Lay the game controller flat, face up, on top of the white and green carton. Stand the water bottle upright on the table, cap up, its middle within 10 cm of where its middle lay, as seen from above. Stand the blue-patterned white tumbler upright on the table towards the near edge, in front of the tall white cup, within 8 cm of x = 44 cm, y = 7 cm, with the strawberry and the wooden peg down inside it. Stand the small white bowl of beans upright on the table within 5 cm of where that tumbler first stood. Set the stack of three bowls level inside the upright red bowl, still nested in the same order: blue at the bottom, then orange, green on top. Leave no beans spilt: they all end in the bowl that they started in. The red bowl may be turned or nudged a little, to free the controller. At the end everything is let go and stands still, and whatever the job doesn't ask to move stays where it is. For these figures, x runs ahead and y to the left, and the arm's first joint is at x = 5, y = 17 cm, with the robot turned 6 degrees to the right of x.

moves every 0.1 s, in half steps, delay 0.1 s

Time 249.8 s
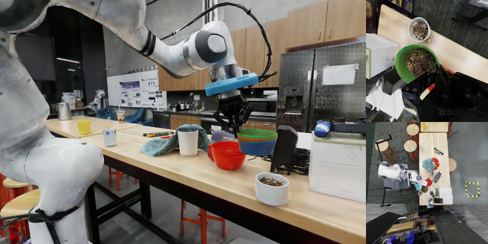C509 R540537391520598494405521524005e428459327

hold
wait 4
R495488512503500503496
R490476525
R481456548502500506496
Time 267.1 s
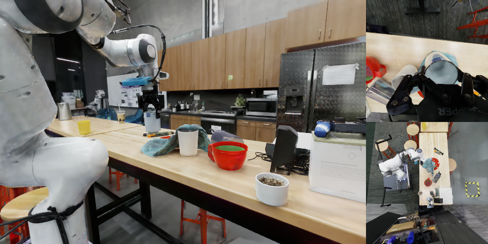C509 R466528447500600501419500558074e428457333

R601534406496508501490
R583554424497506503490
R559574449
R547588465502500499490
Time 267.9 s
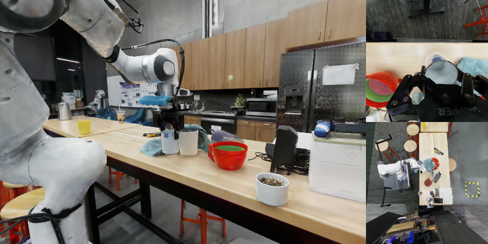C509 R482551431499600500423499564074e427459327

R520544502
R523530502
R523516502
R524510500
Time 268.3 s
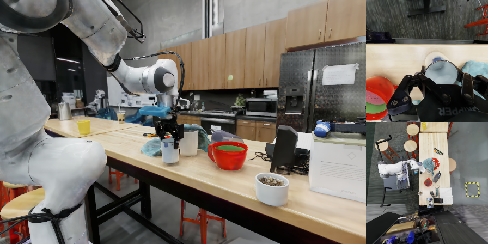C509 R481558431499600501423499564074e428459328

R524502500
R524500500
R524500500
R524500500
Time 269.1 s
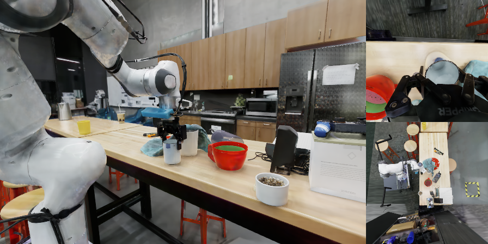C509 R485559431500600501422500563088e428458330

R500496503
R497494503
R496494501
R494496500
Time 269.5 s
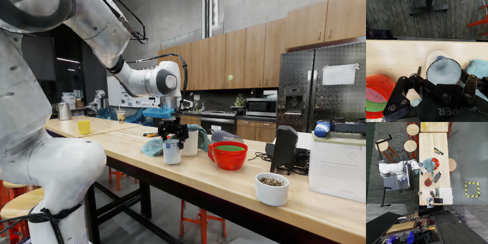C509 R485558431501600500422501563088e428458332

R495498497
R495498497
R495498497
R495498497
R495498497
R493498498
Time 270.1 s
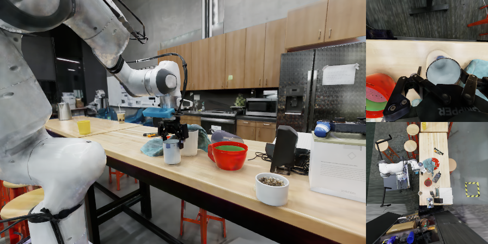C509 R485558431501600500422501563088e427458332

R494498500
R497498500
R497498500
hold
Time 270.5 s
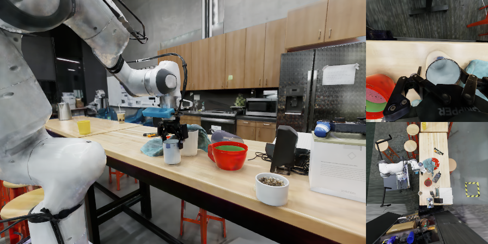C509 R485558431500600500422500563088e427458332

hold
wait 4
R498486501
R497470500
R498440501
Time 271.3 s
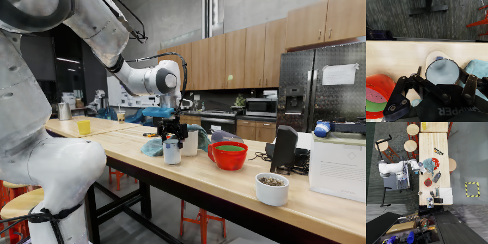C509 R484557431500600500422500563088e427458330

R498414504
R506382498
R511362491
R529356470
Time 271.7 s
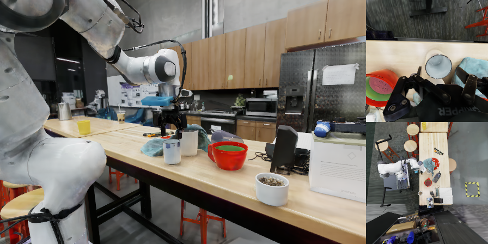C509 R484543430500600500422500563088e426459327

R548360451
R576390422
R596418400
R613460383
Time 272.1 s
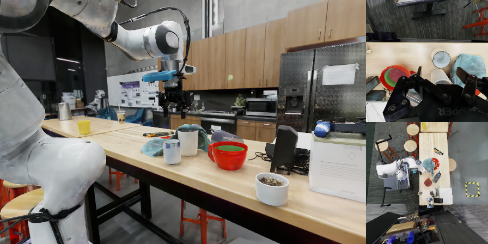C509 R491523421499600501423499564088e424461321

R623490373
R624518371
R622534372e499502493
R620546376e501500502
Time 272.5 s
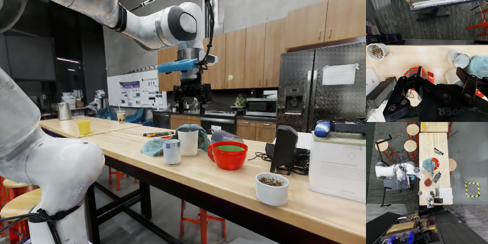C509 R508523401498600501424498564088e423462317

R621552380496496495500
R627558384498496494500
R631562385496496493500
R632566387496496493500
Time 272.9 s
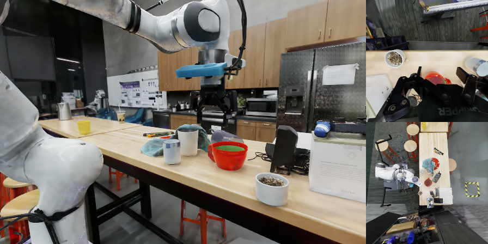C509 R522530381497600502423496564088e424463315

R634566386496496493500
R626566392493496492500
R621564399492496494500
R604560422491496492500
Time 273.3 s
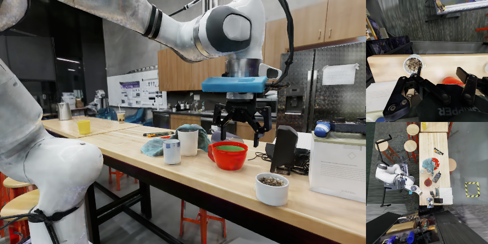C509 R537540364497600504424495564088e427463317

R591556440491496492500
R571544466492496494500
R555536482493496492500
R543520495495496494500
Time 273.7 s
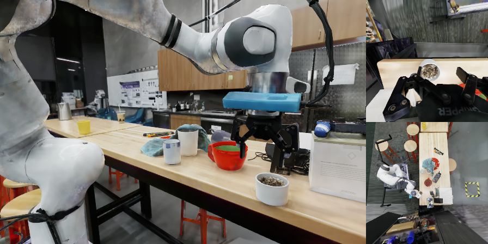C509 R545548355497600502423497564088e432462321

R534510500496496493500e516490537
R529504504498498494500
R528502502498498494500
R527500498496498493500
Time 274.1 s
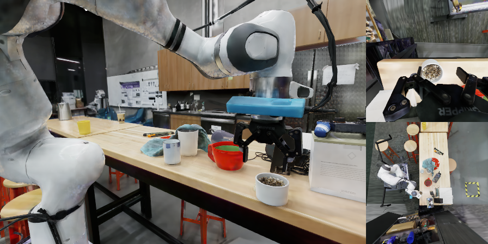C509 R546549356497600501423497564088e433461324

R527500495496498493500
R523502496498498494500
R514502498
R508502501
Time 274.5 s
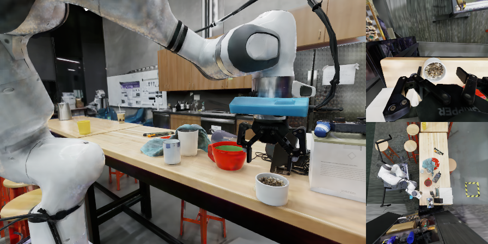C509 R549549355500600500423500564088e434460326

R503500503
R500500506
R498500504
hold
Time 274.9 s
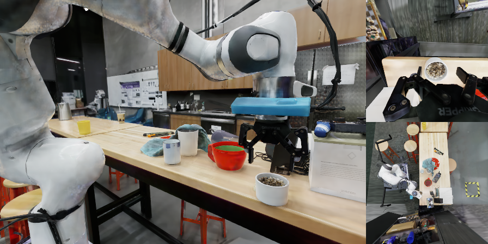C509 R549549355500600499422501563088e434460327

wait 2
R497516503
R497532503
R497562503
R494586502
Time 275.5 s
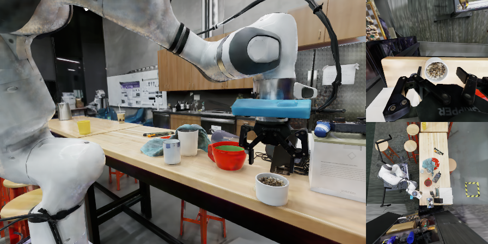C509 R550552355501600500423500563088e435460327

R499588508
R506580516
R516558525
R524540532
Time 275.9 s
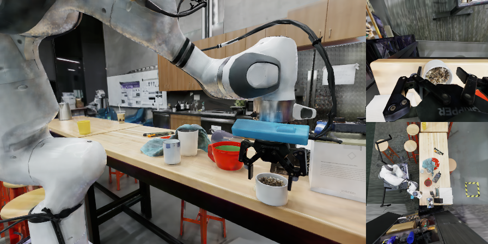C509 R550563358500600503423498564088e439460330

R526524530494498500500
R528512526494498500500
R520502514
R512498505
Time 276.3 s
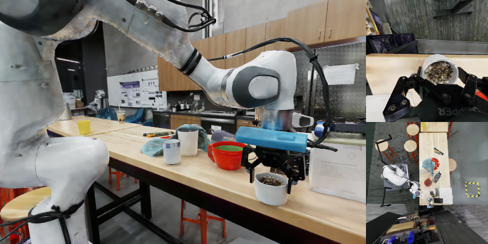C509 R554567363500600501422499563088e444460335

R506498498
R500500494
R499500496
hold
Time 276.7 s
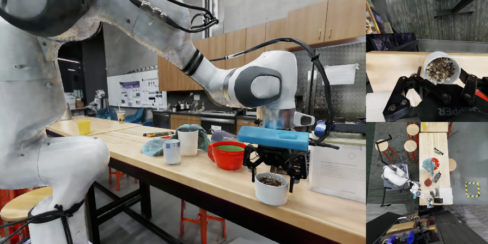C509 R555567362500600501422500563088e445461336

hold
hold
R497500500498502501460
R497500500498502501460
R497500500498502501460
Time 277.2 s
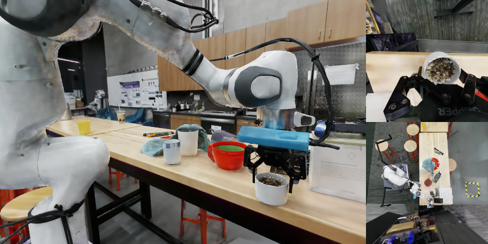C509 R555567363500600501422500563082e445461336

R496500498498502501460
R496500498498502501460
R496500498498502501460
hold
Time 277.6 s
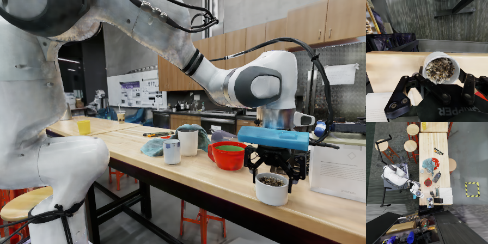C509 R555567363500600500422500563082e445461336

hold
hold
hold
R497488497
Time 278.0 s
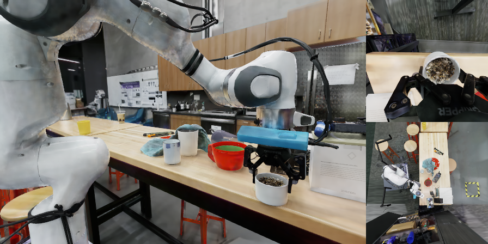C509 R554567362500600500423500563082e444460337

R496474495
R496448495
R502424496
R505412496
R507410496
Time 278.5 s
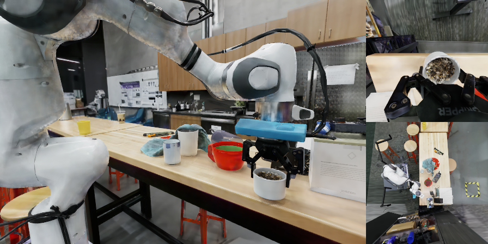C509 R553559362499600499424500565082e442459338

R507426496
R506440498
R506460498503496497490
R503474497503496497490
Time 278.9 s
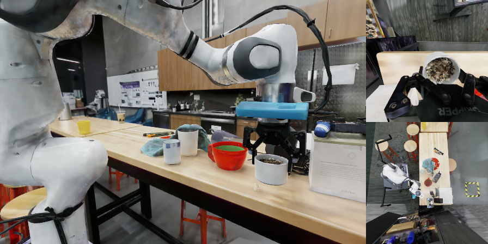C509 R554551362499600498424500565082e440459338

R503482497505496496490
R503484497505496496490
R504486499505496496490
R504488499504496499490
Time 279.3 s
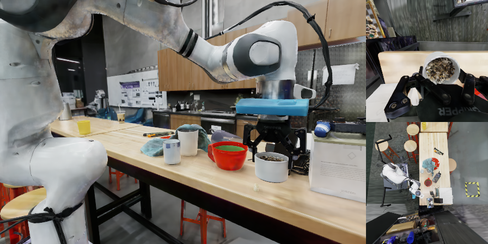C509 R554550362499600498424500565082e439459337

R504490499503496497490
R503492497
R503494497
hold
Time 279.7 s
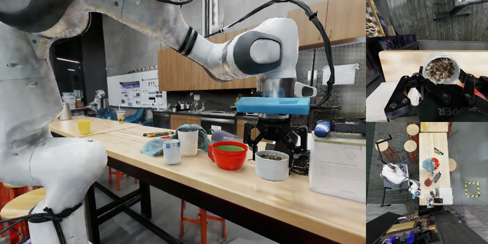C509 R554549362500600500423500564082e439459336

hold
hold
hold
hold
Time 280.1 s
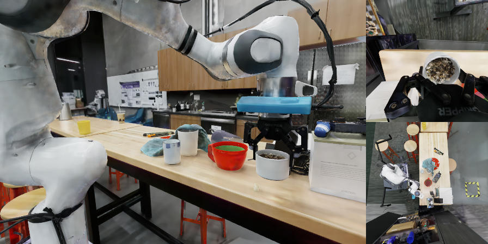C509 R554549362500600500423500563082e439459335

R495486504
R489472509
R468458527500498500490
R448450544
R416454572503498500490
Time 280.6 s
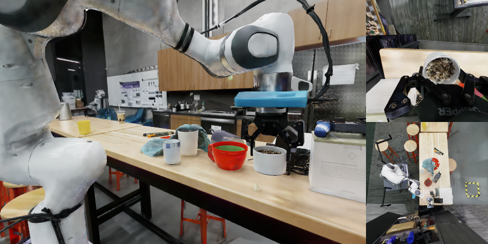C509 R551544365500600498421501561082e436459333

R392464592504498499490
R370480609506496500490
R356490615506494500490
R350496617506494500490
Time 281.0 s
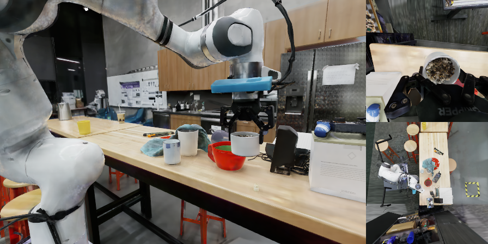C509 R536537380500600498418501557082e430460326

R348500614504494502490
R349502613503494500490
R350502610503496500490
R349504613503496500490
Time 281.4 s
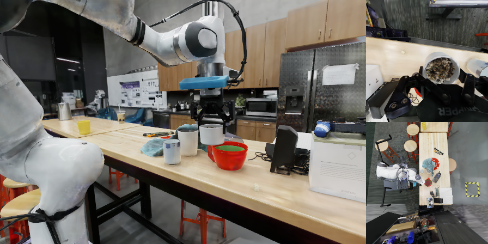C509 R515535398502600498415502553082e425461319

R349504616503496503490
R345504620504494507490e491498502
R346504621504494507490e498494513
R347504620501496507490
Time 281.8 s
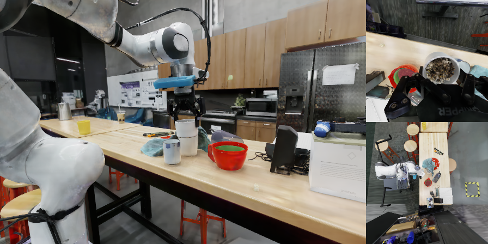C509 R494532416503600499412503548082e423462318

R350504620501496507490
R353506620501496507490
R356506621499496508490
R360506625498496507490
